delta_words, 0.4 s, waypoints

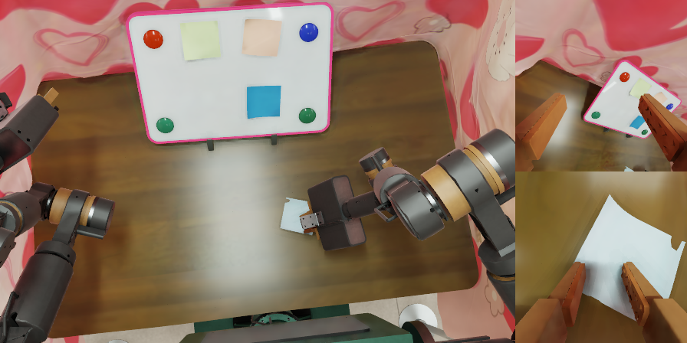R 111 1115 78, -49 87 -12, -25 -1 97, 26. L -351 760 244, 11 65 75, 82 -49 30, 53. Camera 1132, 0 98 17, 100 0 0

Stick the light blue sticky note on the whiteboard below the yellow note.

R right 9 near 9 ccw 1 close 1 L right 0 close 1
